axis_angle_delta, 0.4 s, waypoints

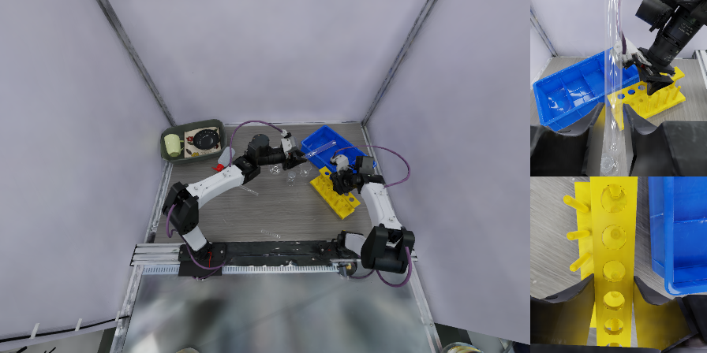R 263 -308 115, 51 27 -81, 53 -85 5, 39. L 296 -129 305, 17 -98 -7, -98 -16 -13, 18. Camera -165 6 966, 50 2 -87, -1 -100 -3

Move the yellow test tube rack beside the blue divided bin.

right position: 0.1 0.6 -2.0; rotation: 0.65 0.17 0.74 3.5; gripper: 0.0
left position: 0.3 -0.8 0.9; rotation: -0.89 -0.34 0.31 2.9; gripper: 0.0
